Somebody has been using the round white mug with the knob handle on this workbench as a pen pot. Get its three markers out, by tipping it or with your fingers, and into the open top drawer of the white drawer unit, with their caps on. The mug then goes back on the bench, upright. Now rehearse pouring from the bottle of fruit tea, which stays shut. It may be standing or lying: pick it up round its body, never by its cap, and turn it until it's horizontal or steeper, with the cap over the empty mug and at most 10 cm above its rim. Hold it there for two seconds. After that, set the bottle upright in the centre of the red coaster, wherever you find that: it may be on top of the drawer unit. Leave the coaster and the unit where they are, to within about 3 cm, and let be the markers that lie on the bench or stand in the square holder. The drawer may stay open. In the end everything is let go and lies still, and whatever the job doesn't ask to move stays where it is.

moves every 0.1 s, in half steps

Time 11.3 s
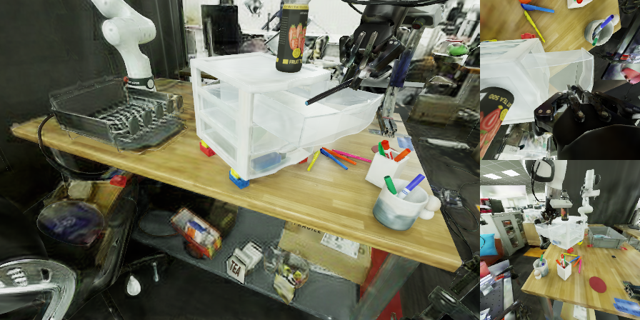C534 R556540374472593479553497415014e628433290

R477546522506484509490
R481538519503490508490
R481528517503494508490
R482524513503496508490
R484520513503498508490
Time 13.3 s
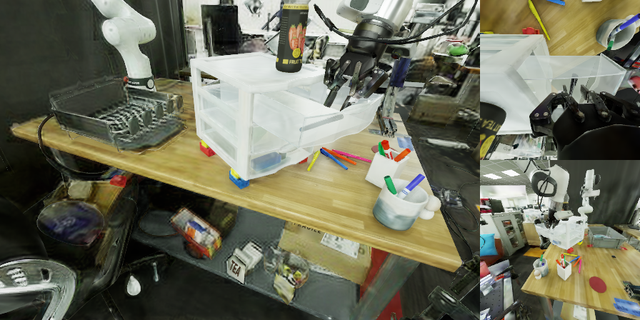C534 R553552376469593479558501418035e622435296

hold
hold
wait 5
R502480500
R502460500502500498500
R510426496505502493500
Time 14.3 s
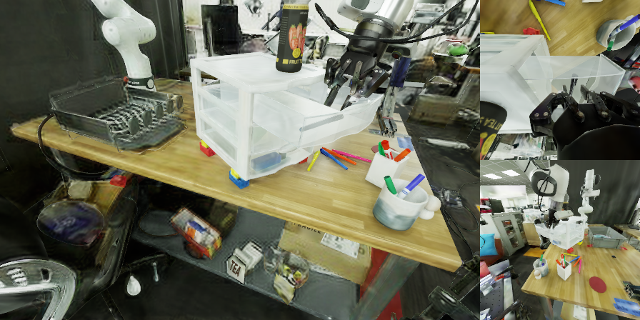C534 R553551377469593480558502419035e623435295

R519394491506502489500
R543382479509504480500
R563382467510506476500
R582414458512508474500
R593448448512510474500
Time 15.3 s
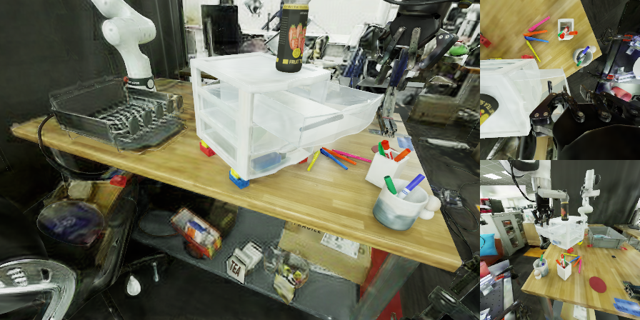C534 R575537366492600494556500417035e640429275

R588532459522512472500
R589536463522512472500
R587538465522512474500
R584544470522510474500
R581548472522510474500
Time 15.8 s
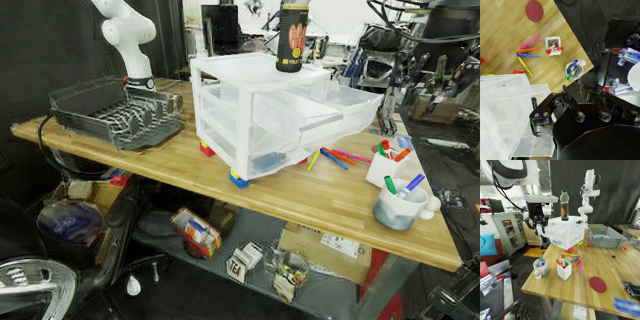C534 R588546359507600504553500415035e645429268

R573554476519510479500
R565560479516510485500
R560566486512508490500
R557570490511506492500
R550572498509506494500
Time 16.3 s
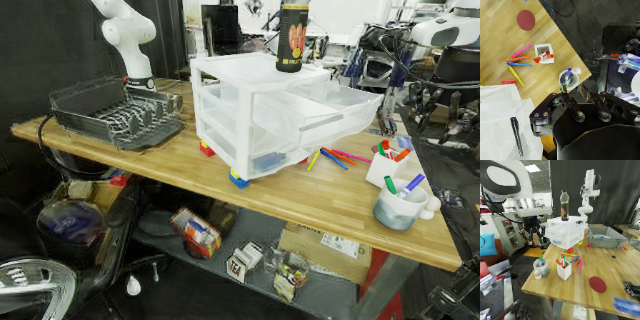C534 R597559354513599509551501414035e645429266

R541572503507506495500
R532558509505506495500
R526552512503504495500
R521544515503504495500
R519538517503504495500
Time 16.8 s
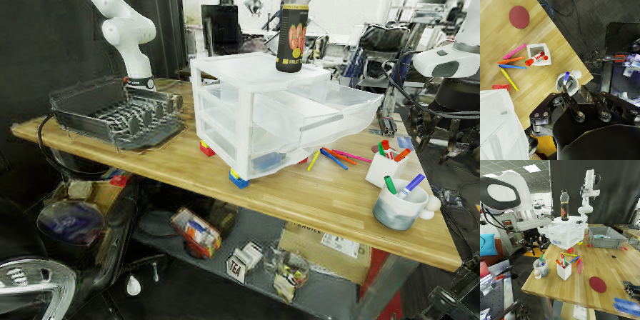C534 R601569353513599510551502414035e641429271

R519534517503506495500
R519530515503506495500
R517520515503506495500
R514518514503504495500
R515518516503504495500
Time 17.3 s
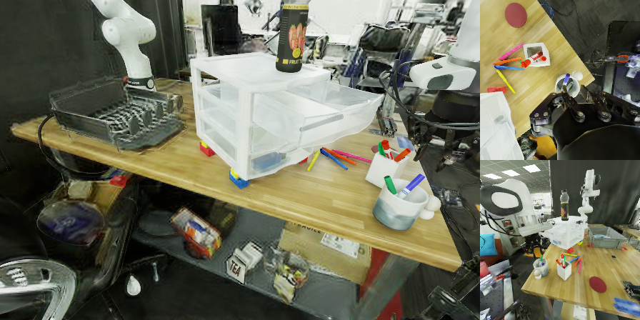C534 R602574353514599510551501414035e639429275

R515518516505504495500
R515520516503504495500
R514516514504506497500
R512512512504506497500
R510506512504504497500
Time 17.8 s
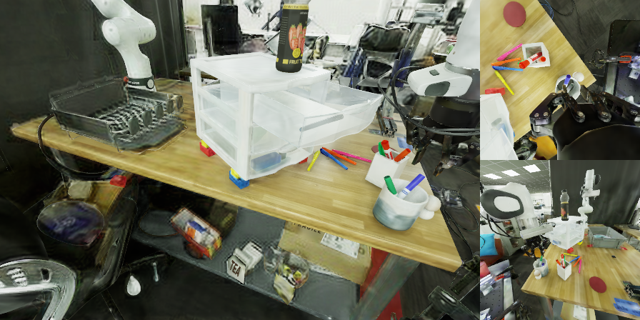C534 R603576354514598510551502414035e637429277

R510504512504504497500
R510502512504504497500
R512500512503504495500
R510500511
R505500507
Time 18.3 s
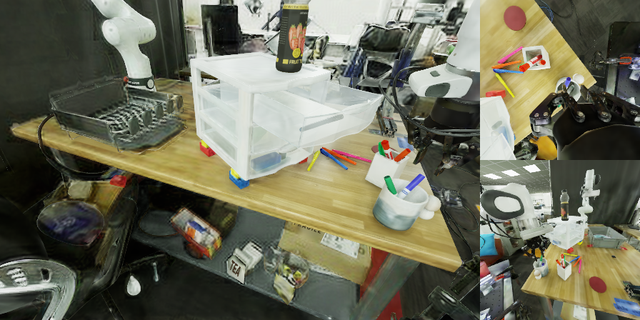C534 R604577355515598511550502413035e637430278

R499500504
R496500503
R494500503
R497498505
hold
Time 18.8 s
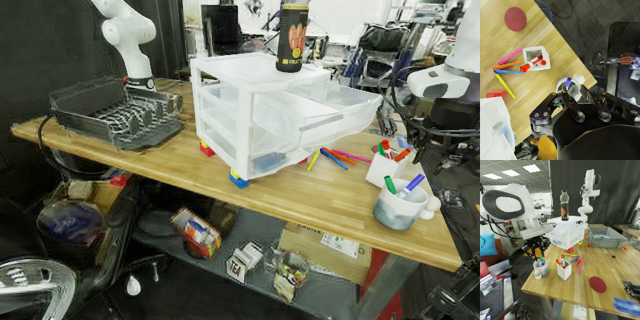C534 R604577355516598512549502413035e636430278

hold
hold
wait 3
R504516501500506500500
R507532505500512500500
R510554509500516500500
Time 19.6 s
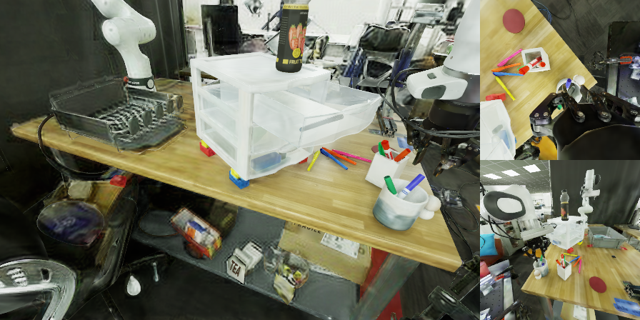C534 R605578356517598511547502412035e635430281

R511572514500516500500
R506572513500512500500
R504566513500508500500
R498544511
R496524511
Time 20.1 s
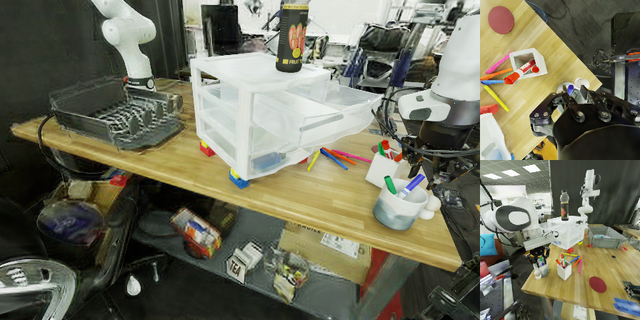C534 R607589356519598509542500409035e630433292

R495510509
R497502509
R497498507503500504465
R499498504503500504465
R501500504503500504467
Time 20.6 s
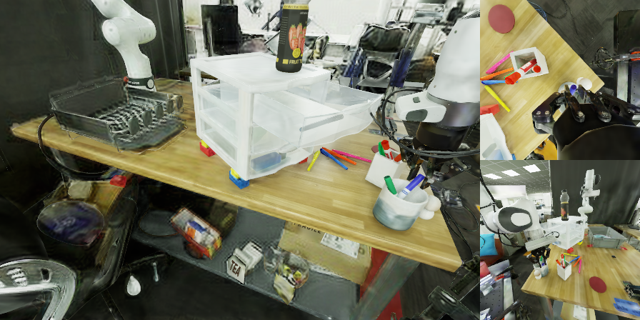C534 R606589358518598510541501409019e630433293

R502500502502500502476
R502500498500502502485
R501502496500502500485
R501502496500500500485
R501502496
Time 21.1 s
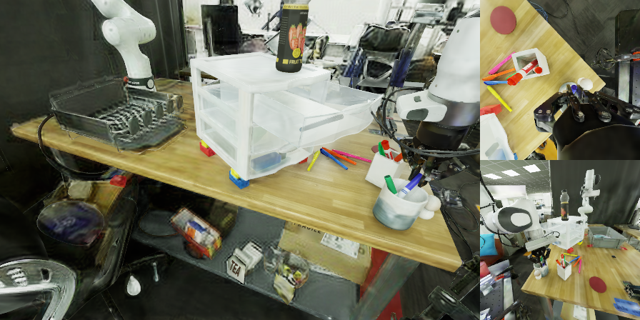C534 R606589358518598511541502409014e630433293

R501502494
R501500494
R501500494
R503480495
R506460497
R525426506
R545392513
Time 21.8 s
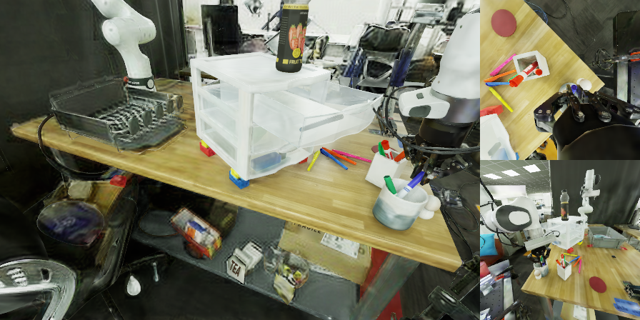C534 R608586359518598510540502408014e632432290

R552360518
R551340514
R535344502
R517356493
R504388489499496504490
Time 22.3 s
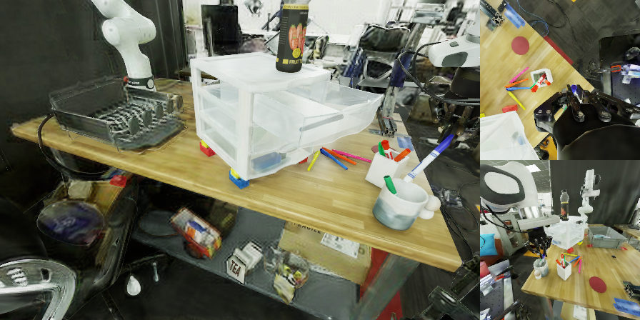C534 R616563363519597511539503408014e643429270

R496416488497496505490
R492448489496494503490
R490468489494494503490
R490480491494494501490
R490486491494494501490
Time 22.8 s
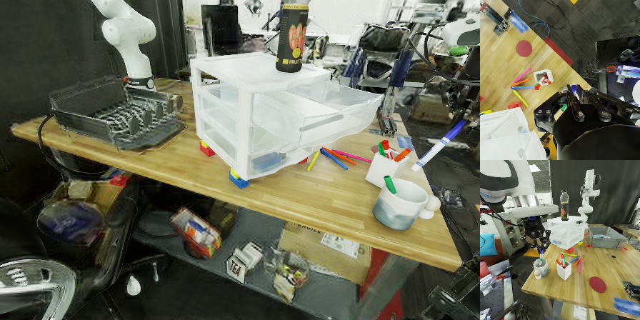C534 R616557362519597512539504408014e646430262

R491486493494494501490
R489484494494494503490
R489484498496496503490
R494486501
R496490501
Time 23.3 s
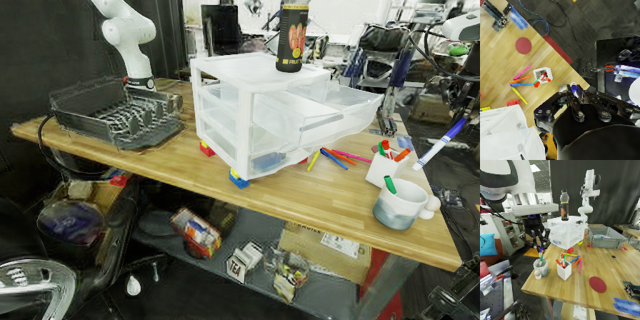C534 R615555361517598510541502409014e647430262

hold
hold
hold
hold
R496482499
R492462499498500502490
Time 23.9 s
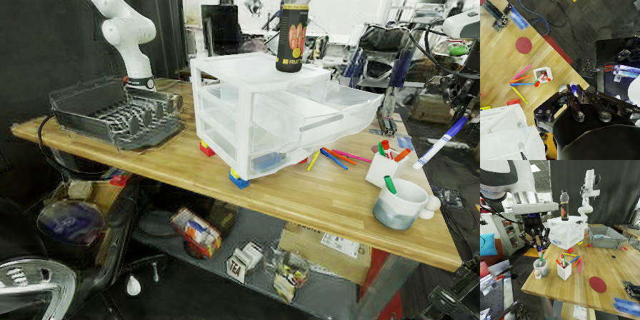C534 R615554361517598510541502409014e648430261

R471434497494496511490
R450412494489494520490
R430412493486490527490
R420420493483490531490
R415438492481490534490
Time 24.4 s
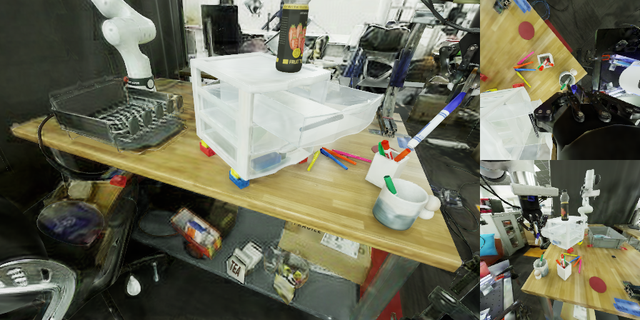C534 R603540359503600503545501411014e652431257

R416452494479490534490
R443474501486492523490
R442480508486492523490
R437484513484492523490
R424484519480490528490
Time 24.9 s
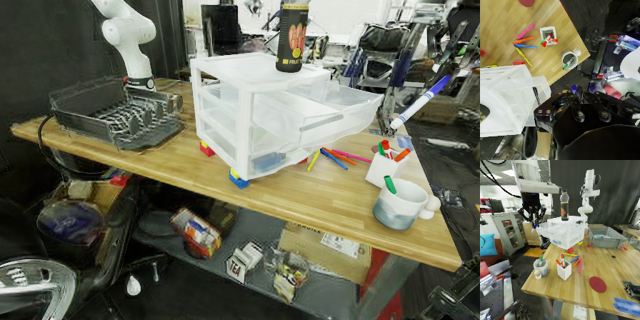C534 R589532356484598492551501414014e654431260

R417482528479490530490
R417488540477490530490
R419492548477490530490
R423500560480490526490
R424504565482492523490
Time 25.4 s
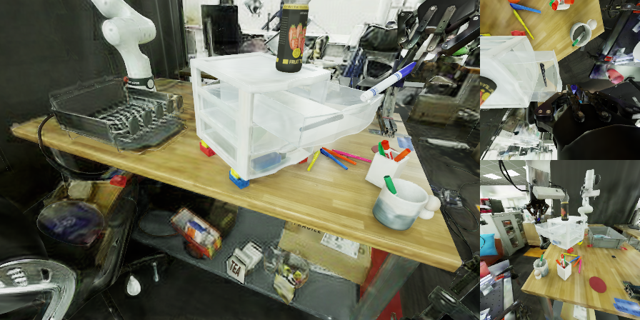C534 R572527358463590477557502418014e648430271

R427512571488494512490
R427518575493498505490
R432532576
R433542574
R446564568499500494490
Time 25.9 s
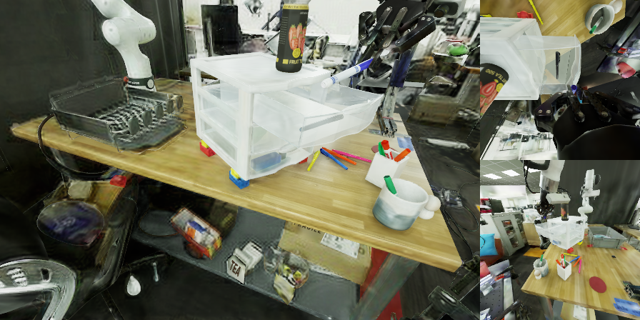C534 R557528367458586472559503419014e636430283

R458582562499502494490
R476594551499502494490
R491600544501504494490
R502598536503504493490
R507594531505504495490
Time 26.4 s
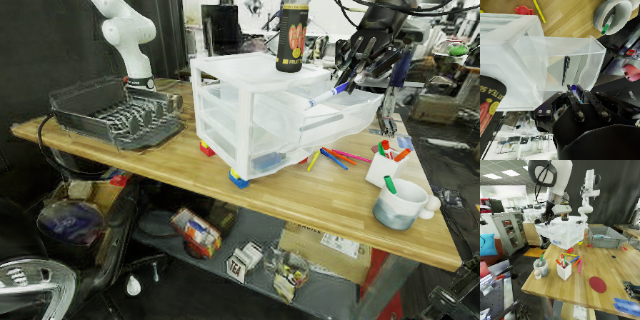C534 R552541370459586470560500420014e626433292

R509580529505504495490
R512570524505504495490
R514552522503506495521
R515538520504506497521
R515528520506506497521
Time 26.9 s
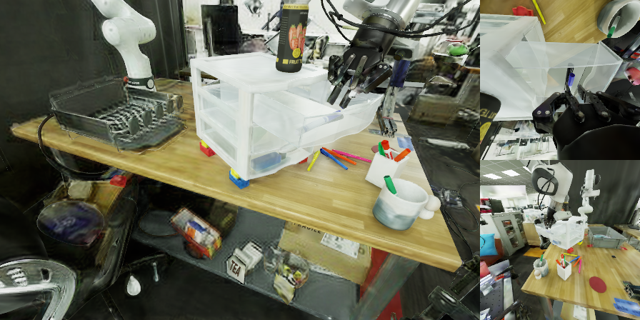C534 R551548371459586470560500420025e622435295

R517524519506506497513
R517522519505506495505
R517522517503506495500
R516522513503504495500
R516518510
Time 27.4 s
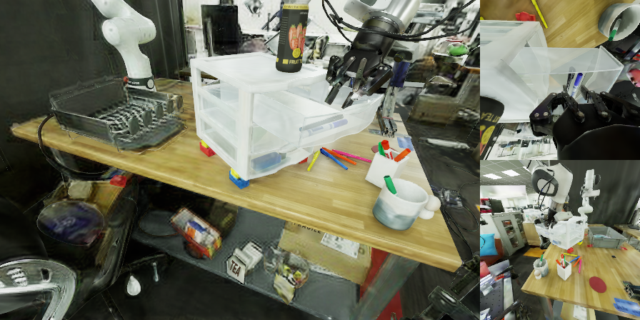C534 R552550373460587472558501419035e622435296

R511512504
R504504501
hold
hold
R502476500
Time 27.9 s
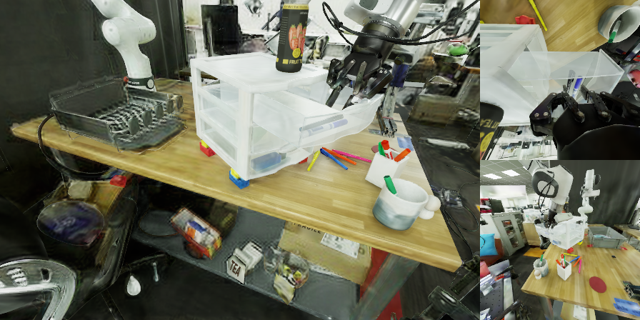C534 R553551374460587472558501418035e622435296

R502456502
R504416499500502500500
R507382495
R531376479495520495500
R557386464494534491500
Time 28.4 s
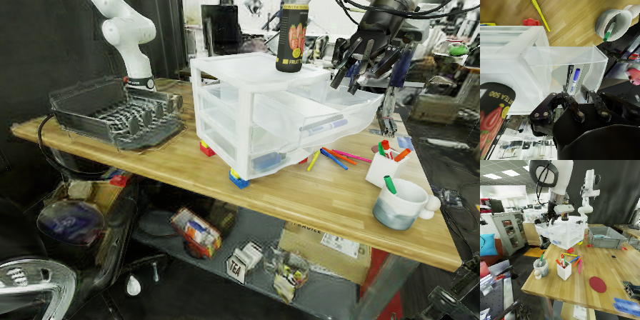C534 R554539375461589476556502417035e627433291

R577420451492544487500
R591450436491550485500
R594474432491552485500
R590486434494554487500
R564490447494540491500
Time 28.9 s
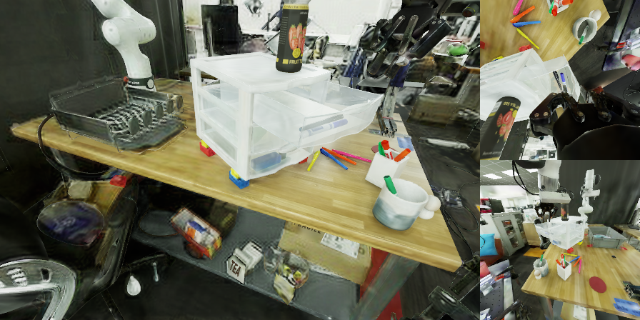C534 R569531369463592483531495405035e641430278

R557490450497536492500
R550490457497534492500
R546492462496532490500
R539492467497528492500
R534492472497524494500
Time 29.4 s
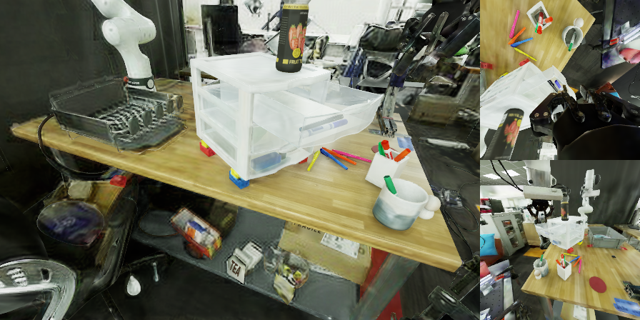C534 R578530363466593488514493401035e649430268

R528494475499522496500
R527496477499520496500
R523496480499518496500
R523496480497516496500
R521496480497516496500
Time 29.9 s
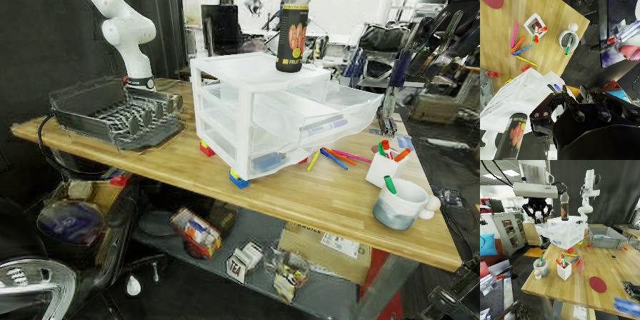C534 R582529361467594491505492400035e652430263

R521496482497516496500
R515496483497514496500
R510496486498510498500
R506496489498508498500
R505498491498506498500
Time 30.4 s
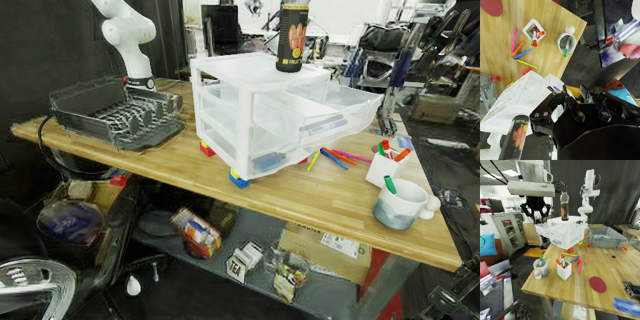C534 R584529360468594492502492400035e654431261

R505498491498506498500
R505498491498506498500
R503498491
R501498494
R501498496
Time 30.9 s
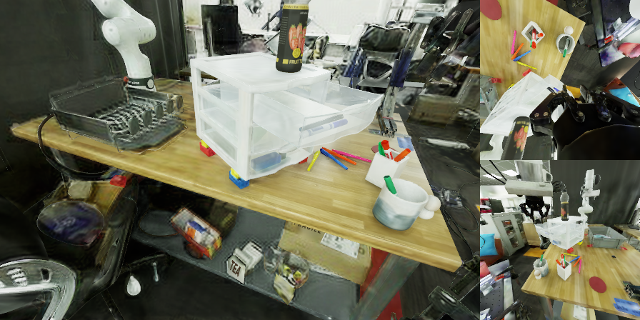C534 R584529359468594492499491400035e654431260

hold
hold
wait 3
R496512501500502500500e497498507
R488542502498508500500e487496518
R481584505496516499500e472492537
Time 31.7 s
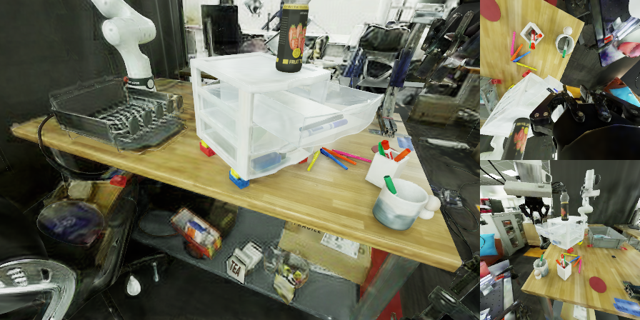C534 R584531358468595493497491400035e654431261

R477630506495526497500e453488561
R478670502495534495500e435486582
R491692493494540491500e422488594
R510696484496544487500e417494597
R529678479497542482500e418498593
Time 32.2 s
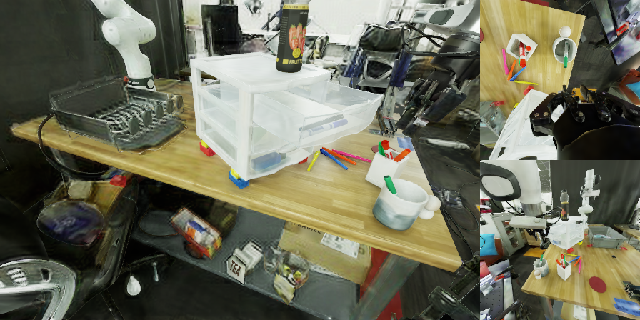C534 R585560356472596497475489404035e645429271

R537646480499536482500e428504579
R530602487500526488500e445504558
R514558498501516494500e466504538
R501526506502510498500
R493510509502506500500
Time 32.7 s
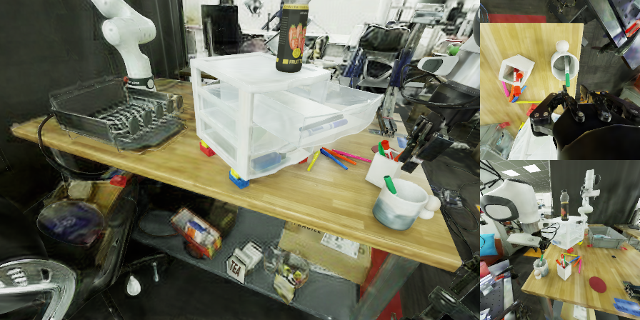C534 R590575353479598499463491408035e637430279

R493504509
R493504509
R495504509
R495504507
R497504505
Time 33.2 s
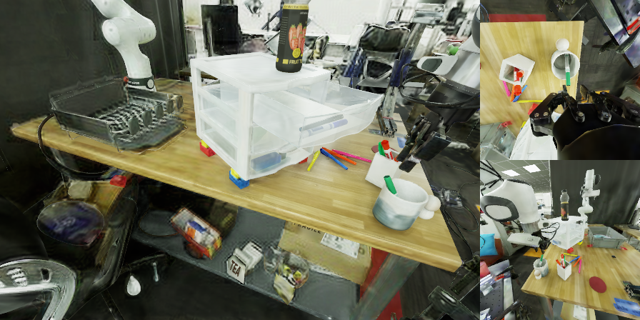C534 R589575354478598500461491408035e637430280

R499504504
R499504504
R499502504
hold
hold
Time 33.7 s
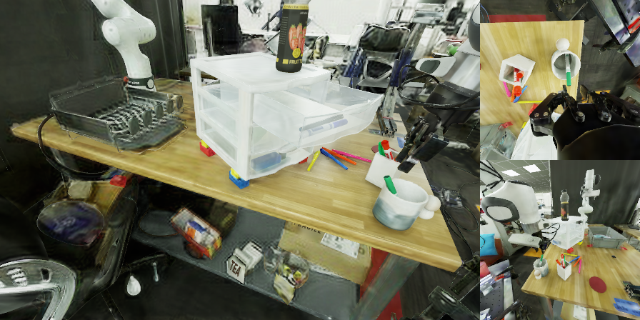C534 R589576354479598500461491408035e636430281

hold
hold
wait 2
R498518498500502500500
R494536499
R490560502500504500500
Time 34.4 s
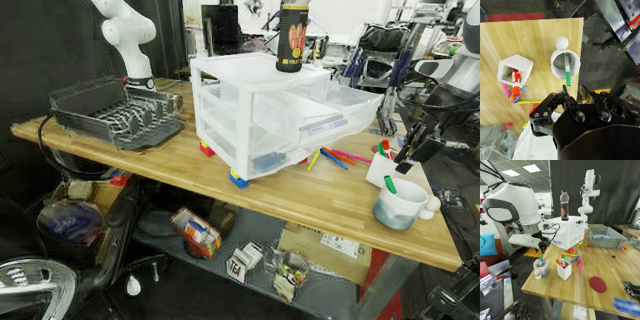C534 R588578354477597500459491410035e634430282

R488578504502502498500
R491576508
R494568511501498494500
R496544511
R495524509
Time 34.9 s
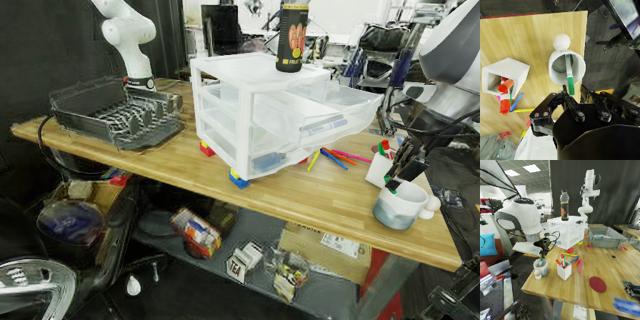C534 R587589354479598500456490411035e623434291

R495510507
R495500505
R496498503502496502465
R498498500502496502465
R498498500502498500467
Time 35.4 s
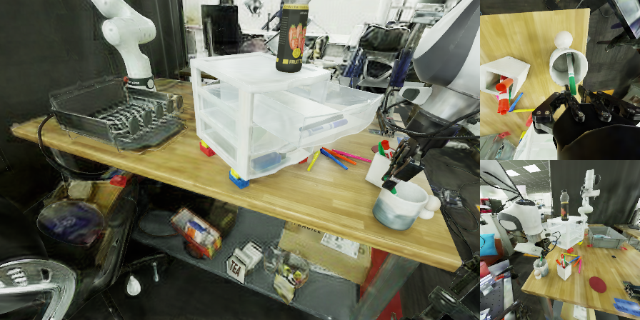C534 R586589354479598500457491410019e622434292

R500498500502498500476
R502500500500500500485
R504500499500500500485
R504500499500500500485
R504500499
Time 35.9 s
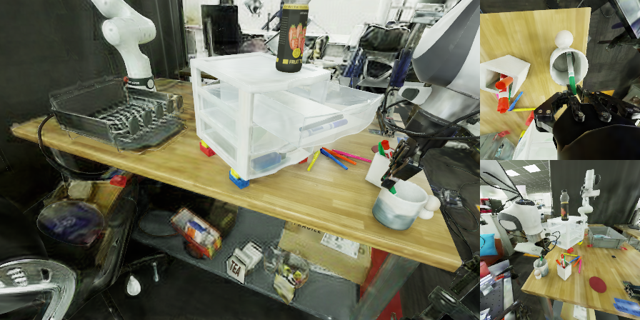C534 R586589355479598501458492410014e622434292

R504500499
hold
hold
R500480500
R496460501
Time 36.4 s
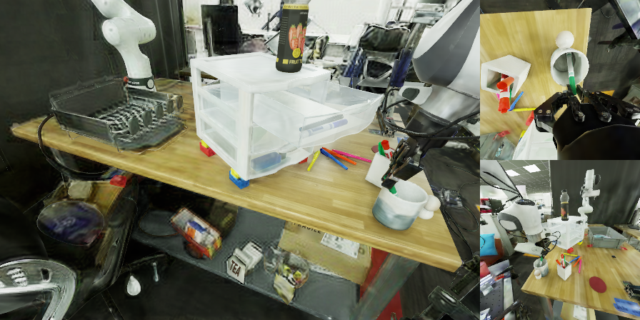C534 R586589355479598501458492409014e623434291

R487424506
R477390508
R476360502497504505490
R481344495495506505490
R494352489495506505490
